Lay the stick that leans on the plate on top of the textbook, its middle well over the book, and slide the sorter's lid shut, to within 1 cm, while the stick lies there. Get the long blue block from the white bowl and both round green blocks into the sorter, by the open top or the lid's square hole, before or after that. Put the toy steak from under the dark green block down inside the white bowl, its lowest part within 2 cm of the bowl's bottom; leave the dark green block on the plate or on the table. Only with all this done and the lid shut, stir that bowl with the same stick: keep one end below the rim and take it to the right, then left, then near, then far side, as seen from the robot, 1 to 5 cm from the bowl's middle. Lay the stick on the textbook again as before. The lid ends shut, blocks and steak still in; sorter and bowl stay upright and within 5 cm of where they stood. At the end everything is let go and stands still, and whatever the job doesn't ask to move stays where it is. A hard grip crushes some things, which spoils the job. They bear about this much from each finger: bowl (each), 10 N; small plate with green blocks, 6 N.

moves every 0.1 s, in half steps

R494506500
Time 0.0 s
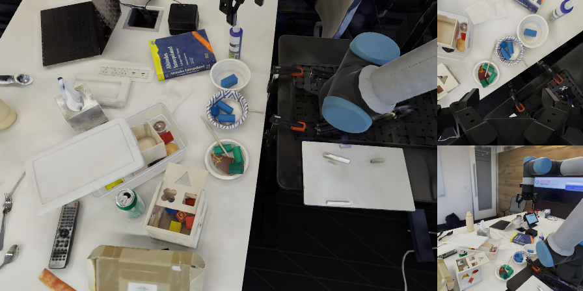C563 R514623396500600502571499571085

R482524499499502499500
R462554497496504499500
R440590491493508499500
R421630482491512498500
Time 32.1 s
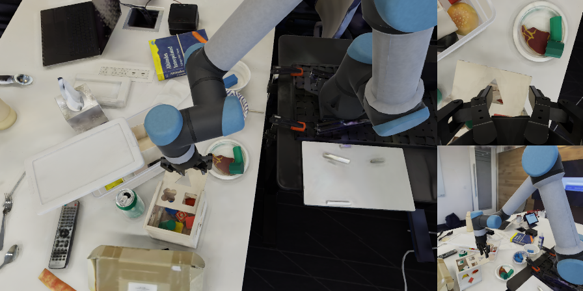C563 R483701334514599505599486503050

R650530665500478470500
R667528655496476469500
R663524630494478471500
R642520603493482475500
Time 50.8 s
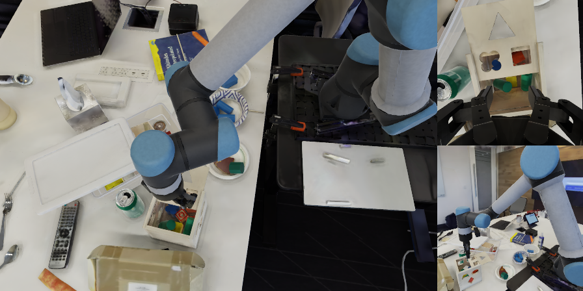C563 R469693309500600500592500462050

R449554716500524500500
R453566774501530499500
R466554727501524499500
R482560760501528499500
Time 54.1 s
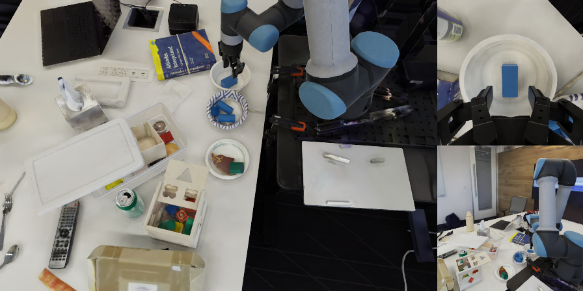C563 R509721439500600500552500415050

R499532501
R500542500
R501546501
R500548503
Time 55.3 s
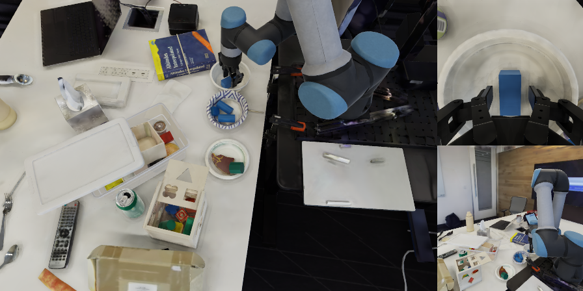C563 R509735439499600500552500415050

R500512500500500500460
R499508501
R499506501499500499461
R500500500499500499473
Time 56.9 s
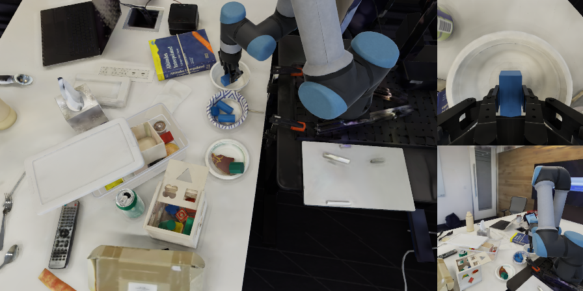C563 R509731440500600500552500415027

R503452497
R503452497
R503452497
R504452496
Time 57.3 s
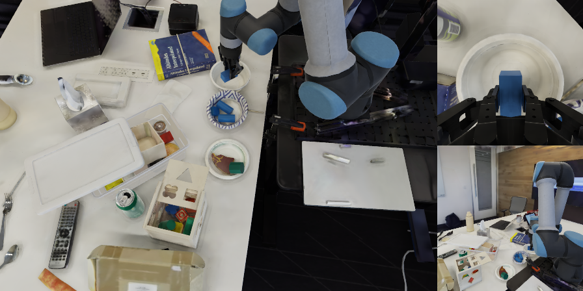C563 R509725440500600500552500415027

R504452496
R504452496
R504450496
R504450496
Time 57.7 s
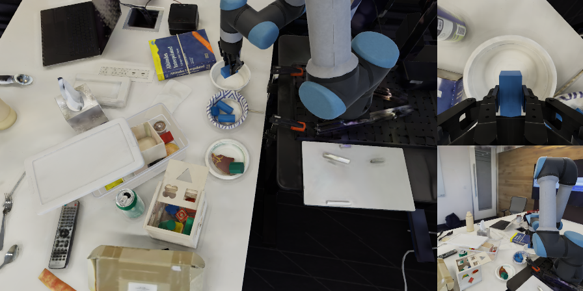C563 R509719440500600500552500415027

R504450496
R504452496
R504464496
R503476497
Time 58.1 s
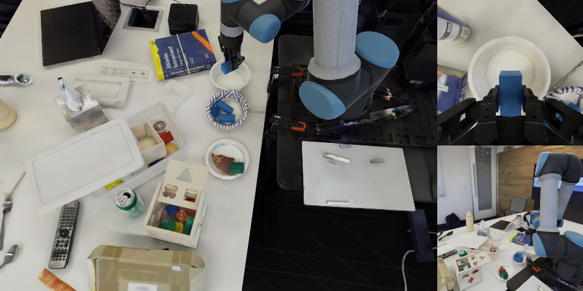C563 R509713439500600500552500415027

R503488497
R501494499
hold
hold
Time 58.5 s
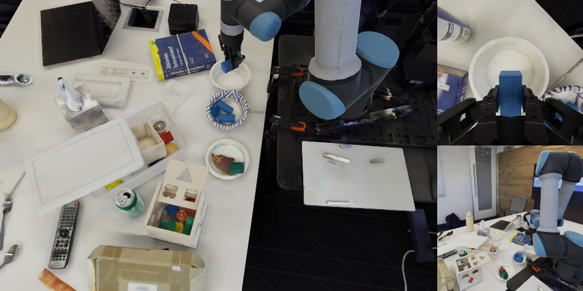C563 R509712439500600500552500415027

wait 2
R491500492500498500490
R463500472497492503490
R422496437493482507490
R375492388486470512490
R332486331478458515490
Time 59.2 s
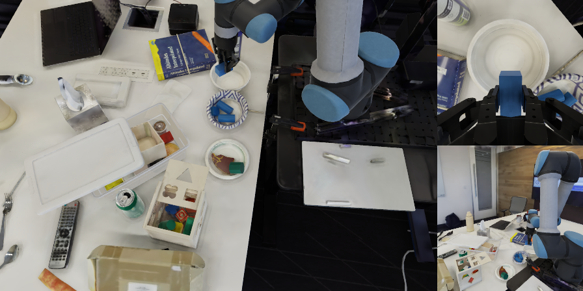C563 R501711433497600497558499418027

R359488352481464512490
R342482302475456512490
R336474247469450513490
R370478284475458510490
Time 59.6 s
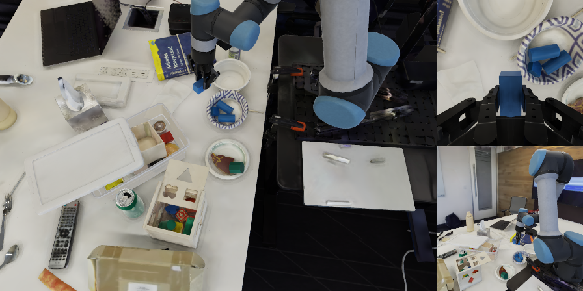C563 R482708411493599487571496430027

R369470226468452509490
R410478287476464505490
R414468226472456504490
R441476286479466502490
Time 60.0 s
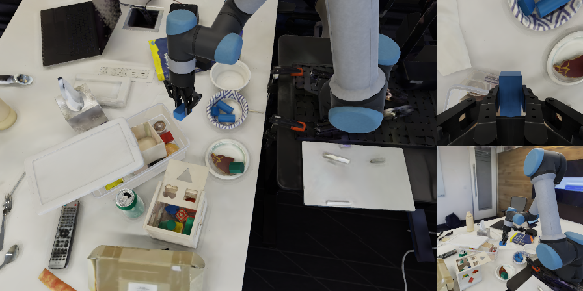C563 R469705382493596475583491445027

R448464222472458501490
R466472282479468500490
R479462223473458497490
R492470287479468497490
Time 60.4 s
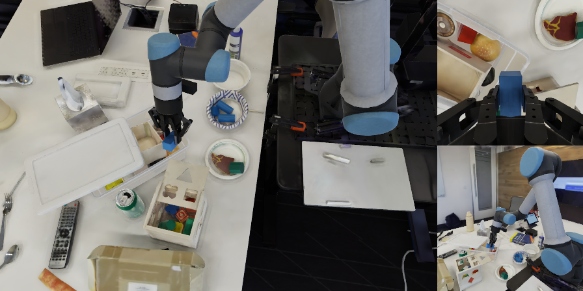C563 R463700353497593464590487459027

R509462238474462495490
R512472300480472495490
R531464265478466494490
R547460256478466491490
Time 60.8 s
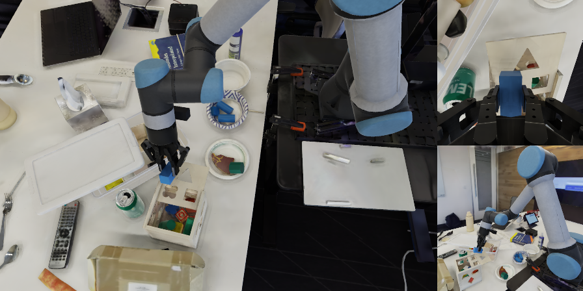C563 R465696326504590456595482473027

R542468306483472492490
R548470317484474494490
R542478359488480495490
R531486401491486495490
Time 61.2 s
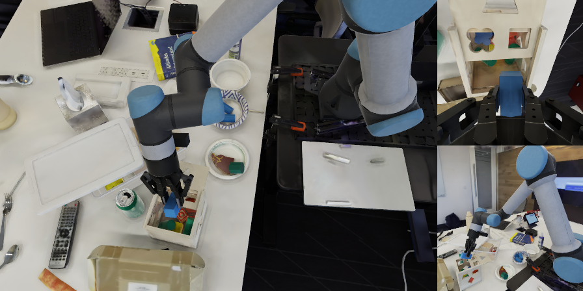C563 R470692304512586451597479485027

R521494438494490497490
R513498465497494497490
R506502481
R504504490
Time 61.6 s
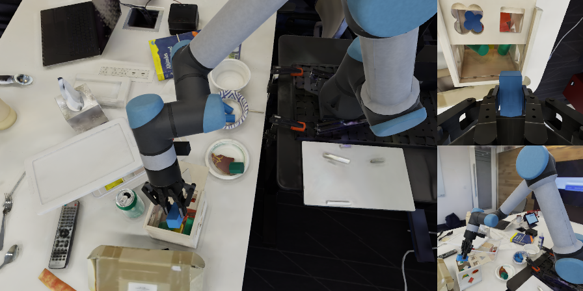C563 R471690298514585450597478489027

R503504494
R501504496
R501504496
hold
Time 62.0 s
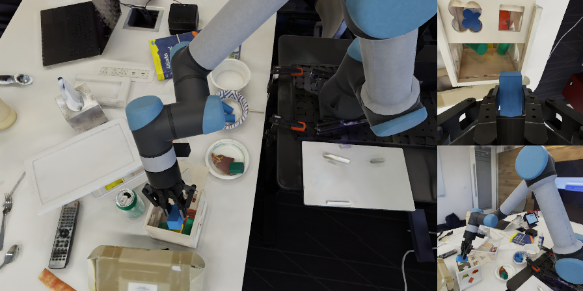C563 R472691297514585450597477489027

hold
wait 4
R500510503
R500522503
R500534503
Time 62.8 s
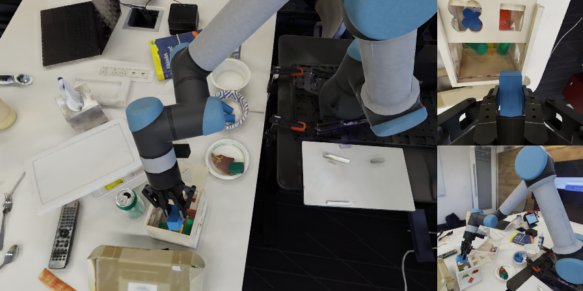C563 R472692297514585450597477489027

R502544504
R502550504
R502548504
R503548506
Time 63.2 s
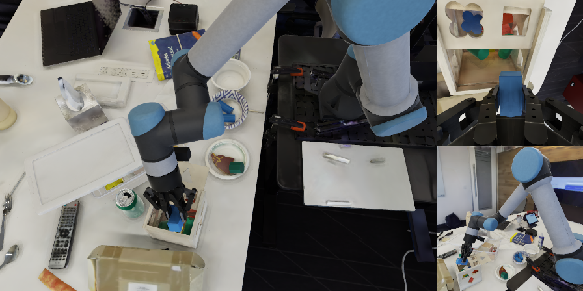C563 R471697297514585450597478489027

R503548506
R505548510
R505548513
R505548515507500498490
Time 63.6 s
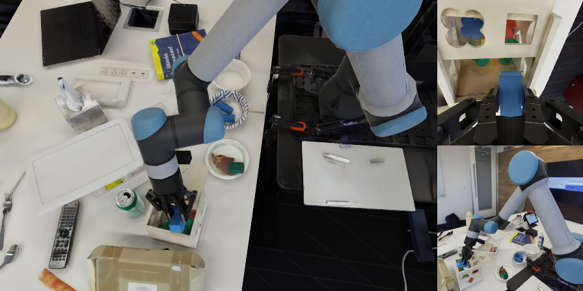C563 R472702298514585450597478489027

R505548515513500495490
R505548513528500493490
R505546510539500490490
R505546507550500486490
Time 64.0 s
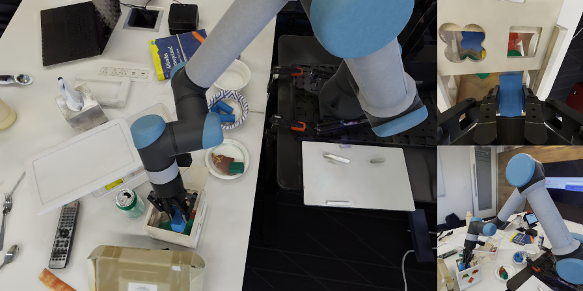C563 R472708299516589458596476487028

R502544504556500486490
R503542503560500485490
R501542501562500486490
R501538501552500488490
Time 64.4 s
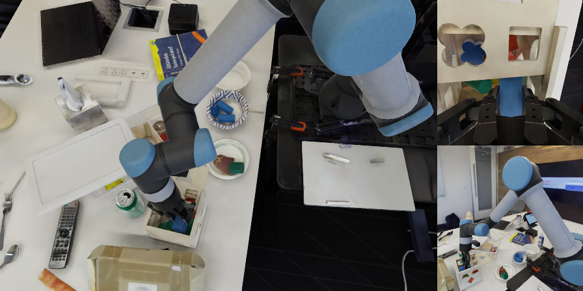C563 R472712299521595477595474482028

R501534501541500491490
R501524501527500495514
R501516501514500497510
R501510501507500498510
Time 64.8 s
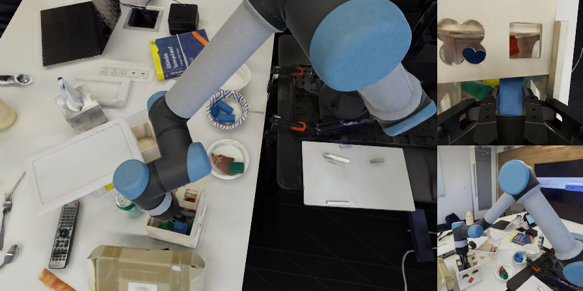C563 R472716299524597493594474477028

R501504501504500498510
R501502501501500499509
hold
hold
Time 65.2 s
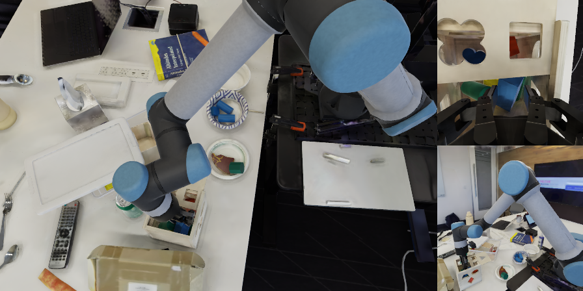C563 R472717299525597494594474477037

hold
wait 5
R496490502502500507500
R493478502503500511500
R489466503505500518500
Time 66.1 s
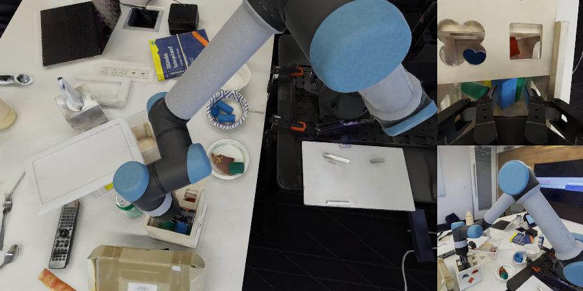C563 R472716300524597494594476477037

R487456502505500521500
R490462502505500518500
R490460502504500520500
R490458502504500520500
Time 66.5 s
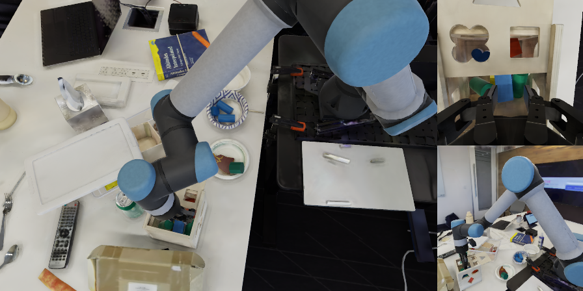C563 R471712300516599496596483477037

R490452502505500521540
R492448500505500524540
R494446500505500524540
R494444500505500527540
